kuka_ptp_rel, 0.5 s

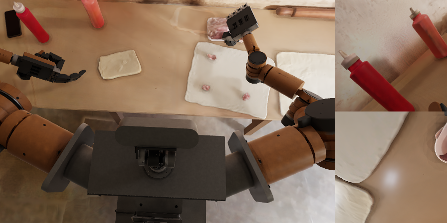R joints 130 -73 41 57 -45 -37 -119, 661 -367 18, 0 -41 -91, -94 31 -14, 12, tips -92 -81 141, -89 -103 141, -52 -100 130, -37 -90 42, -19 -109 35. L joints -69 -53 -155 93 -109 -126 -16, 432 519 115, 93 1 -36, 1 -100 0, 151, tips -94 46 167, -184 208 115, -159 231 111, -37 91 43, -19 109 35. Camera -147 -21 1189, 30 1 -95, 5 -100 1

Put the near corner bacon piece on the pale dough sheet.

R: PTP_REL {A1 -0.08, A2 0.91, A3 0.58, A4 3.09, A5 2.62, A6 -1.08, A7 -2.60}
R: GRIP(10.1)
R: SET_thumb({thumb_x -1.1, thumb_y -1.4, thumb_z -1.4})
R: SET_index({index_x -1.8, index_y -1.1, index_z -2.8})
R: SET_middle({middle_x -2.0, middle_y -4.2, middle_z 4.2})
